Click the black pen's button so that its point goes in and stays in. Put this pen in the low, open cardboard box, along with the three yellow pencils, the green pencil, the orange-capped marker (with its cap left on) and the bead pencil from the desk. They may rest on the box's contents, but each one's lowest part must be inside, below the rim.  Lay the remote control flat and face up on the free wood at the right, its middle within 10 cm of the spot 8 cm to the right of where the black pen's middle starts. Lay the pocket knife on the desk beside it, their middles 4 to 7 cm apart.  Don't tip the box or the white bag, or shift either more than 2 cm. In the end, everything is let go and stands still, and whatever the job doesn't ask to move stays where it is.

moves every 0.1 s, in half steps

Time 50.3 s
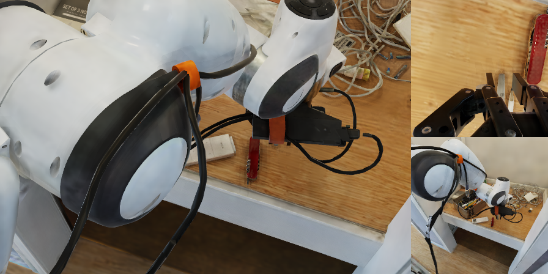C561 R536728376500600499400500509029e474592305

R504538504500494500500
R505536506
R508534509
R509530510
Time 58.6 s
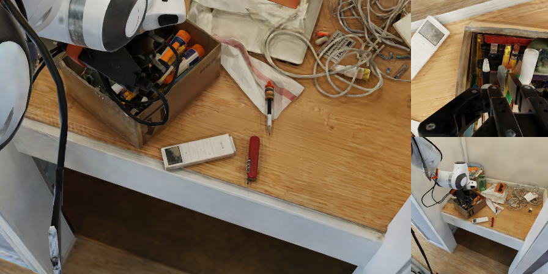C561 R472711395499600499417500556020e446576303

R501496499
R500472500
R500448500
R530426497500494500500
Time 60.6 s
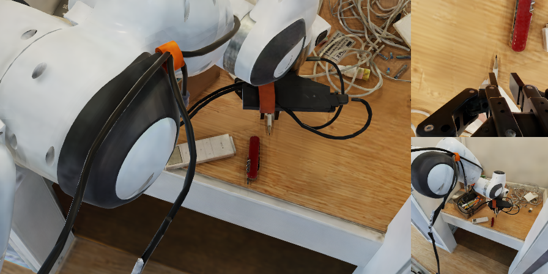C561 R531725388500600498400500503022e471593309

R511530515
R512514513
R511506512
R509504510
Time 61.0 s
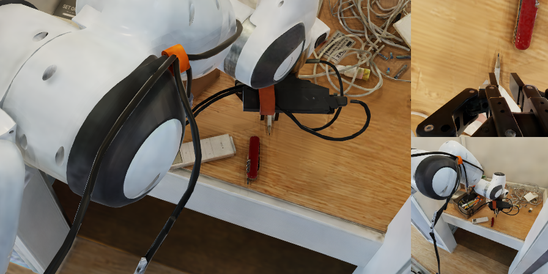C561 R532727389500600499400500503022e472596310

R508508506
R506508500
R504506499
R500504500
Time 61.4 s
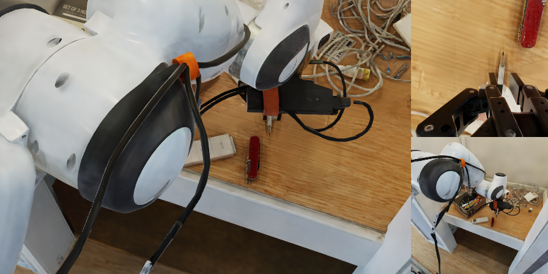C561 R533728389500600500400500502022e474597310

hold
R496498498
R497496497
R497496497
R499498496
R499498496
R499498496
R499498496
R499498496
R499496496
R500496497
R499496499
R499496499
R499496499
R499496499
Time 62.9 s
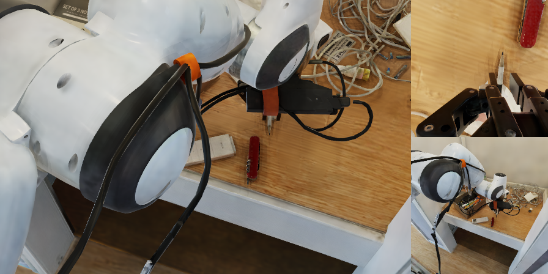C561 R533728390499600500400499502022e474597310

hold
hold
hold
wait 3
R499512496500504500500
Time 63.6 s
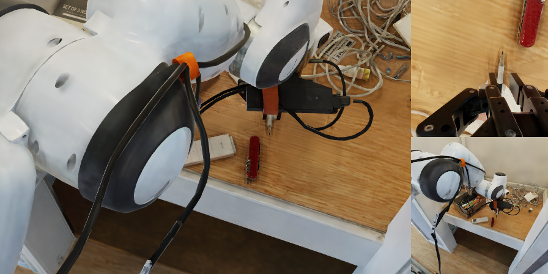C561 R533727390500600499400500503022e474597310

R499522496500510500500
R499526496500510500500
R500528500501508499500
R501530504
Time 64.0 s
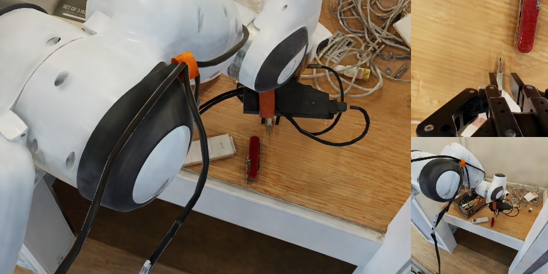C561 R532729388499600498400499507022e474597310

R502530509
R505530512
R506528513
R508528512
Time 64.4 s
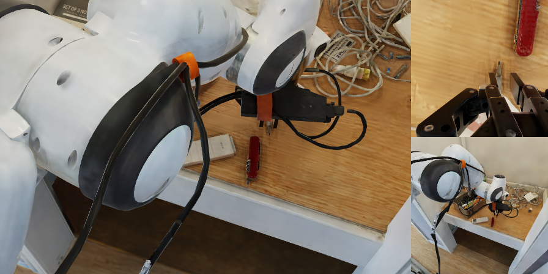C561 R532731387499600497400499507022e474598310

R507526510
R507524510
R504522510
R504520510
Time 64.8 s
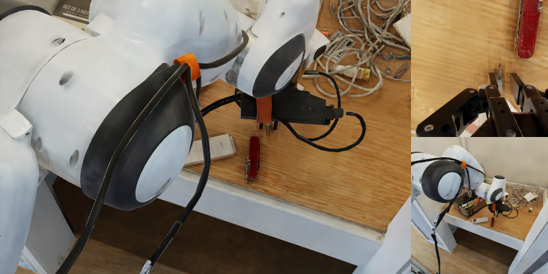C561 R531732387499600497400499508022e474598311

R505518512
R505518512
R506516513
R505516509
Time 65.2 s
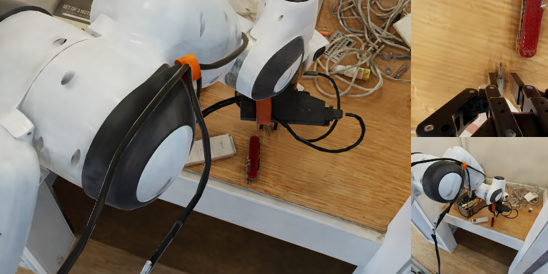C561 R532733388500600498400500507022e474599311

R504512507
R503506506
R501500504
R501500504
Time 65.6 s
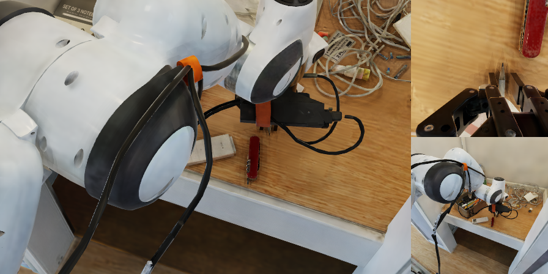C561 R532734388501600499400501507022e475599311

hold
R500498503500500503478
R500498503500500503478
R500498503500500503482
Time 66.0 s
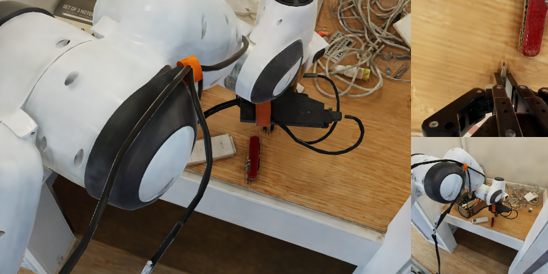C561 R532734388500600500400500508008e475599311

R501498501500500503491
R500498500499500501494
R499498499499498501494
R500472497499498501494
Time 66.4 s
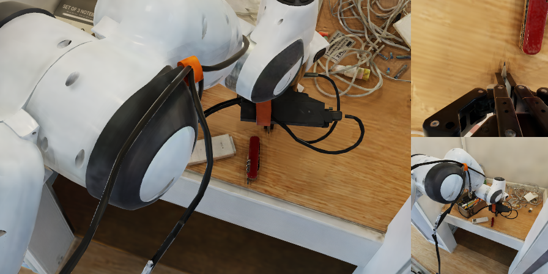C561 R532734389500600500400500508007e474599311

R500448497
R483408499499506501494
R463374498499512501494
R429358496500524500494
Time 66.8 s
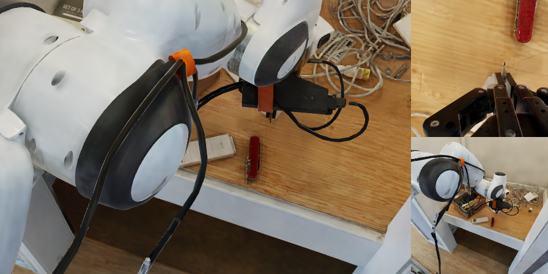C561 R532724391500600500401500511007e472595310

R398356495500534500494
R376366488497540500494
R366376481497544500494
R359396479497542500494
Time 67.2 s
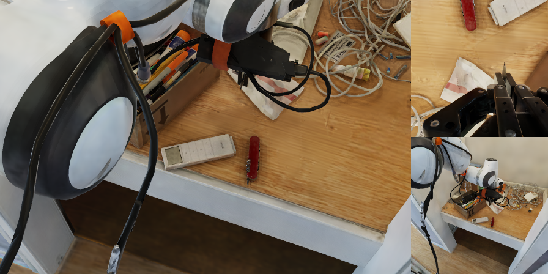C561 R517705395500600500404499529007e462583305

R352414477497540500494
R347446477497536500493
R343468478497532500493
R342486481499528499493
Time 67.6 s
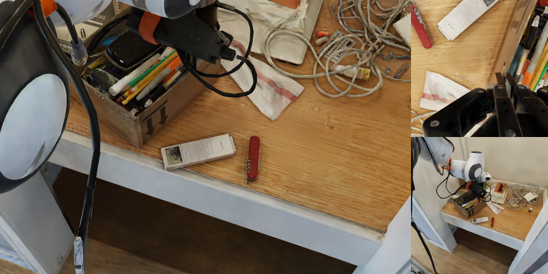C561 R494698397499600499411499545007e452576301

R342494484499526499493
R366512486500522497493
R390528486503518497493
R437550481504512496493
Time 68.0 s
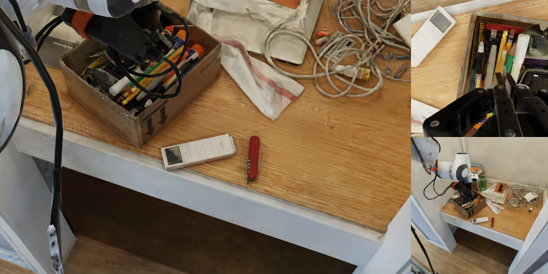C561 R474700398498600498415499553007e446574301

R474564477504508496493
R495562480503506497493
R504558486
R505538490
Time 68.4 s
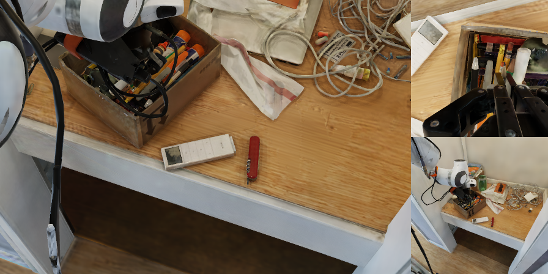C561 R471709396498600498416500555007e446575303

R505520493
R503506494
R503498494
R503498494
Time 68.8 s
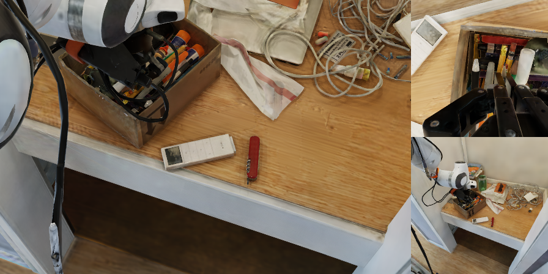C561 R472711396498600499417499555007e446576304

R502498493
R500498492
R499496493
R497494494
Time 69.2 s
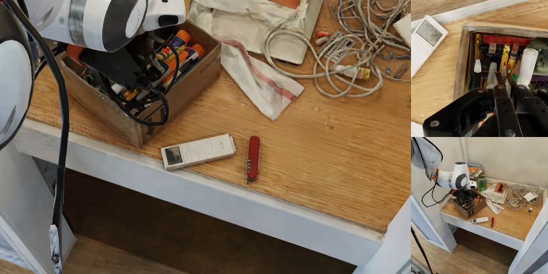C561 R472711395499600499417499556007e446576304

R499492496
R497494497
hold
hold
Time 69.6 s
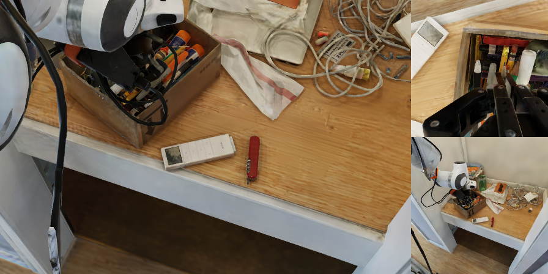C561 R472710395499600500417499556007e446575303

hold
hold
R501502501499500499514
R501502501499500499513
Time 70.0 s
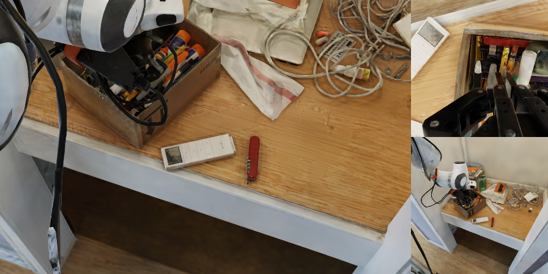C561 R472710395499600500417500556012e446575302

R501500501500500500513
hold
R500478503
R500454503
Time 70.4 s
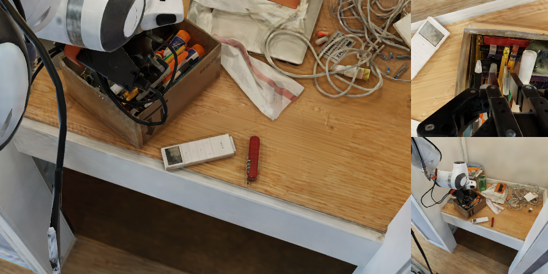C561 R472710395500600500417500556020e446575302

R525430488500494500517
R548412473499488501517
R587430451497480500514
R617456432497472500505
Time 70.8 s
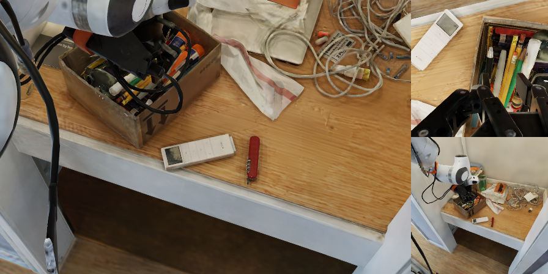C561 R479699393500600501415500553037e447571297

R632492419496468501500
R633516415496464501500
R629534419497462503500
R623546427499460501500
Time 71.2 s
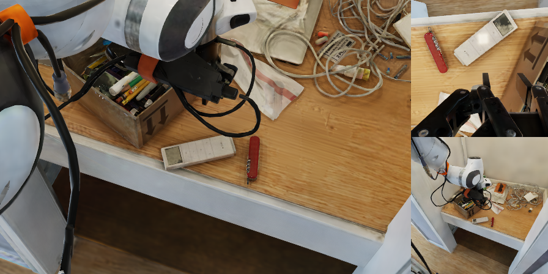C561 R500700380500600499408501539037e453571293

R619560438501460501500
R617574445501460501500
R607584454501462501500
R597586464501466501500
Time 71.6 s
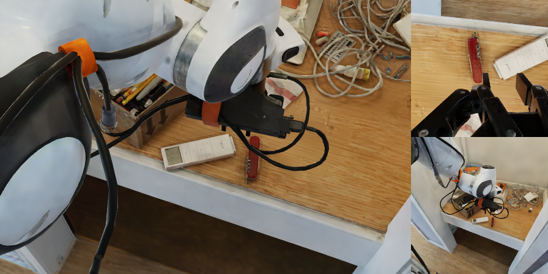C561 R517709369500600499403501523037e460574293

R570588482501474501500
R548588500501484501500
R526582514503490503500
R515576519504492502500
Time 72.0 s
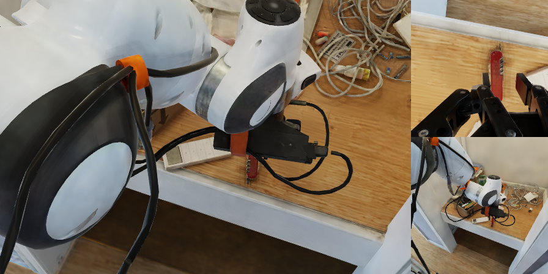C561 R523721365500600498401501516037e466579297

R512554522504494502500
R510532520504494502500
R512516519
R510506518
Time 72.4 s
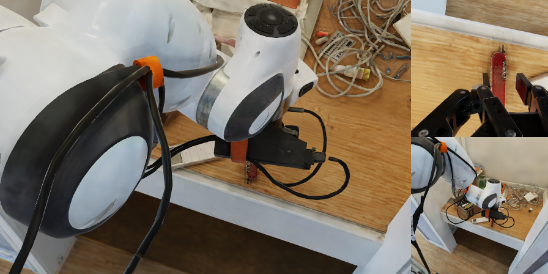C561 R523725366501600498401501515037e468582299

R509506516
R508508515
R508508512
R505508509
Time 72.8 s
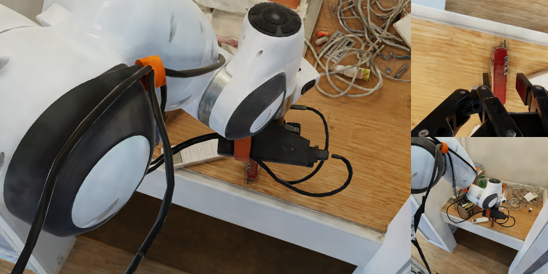C561 R524725367500600500401500514037e468582300

R504506504
R501504501
hold
hold
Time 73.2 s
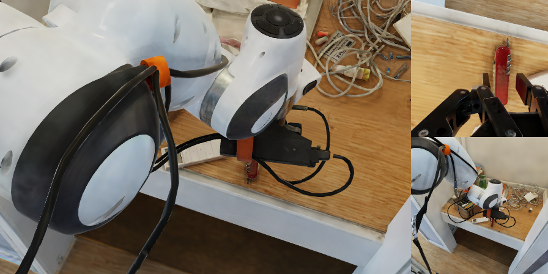C561 R525726368500600500401500513037e469583301

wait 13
R501512501
R503528503
R503538503
R503548503
R503548503
R504542504
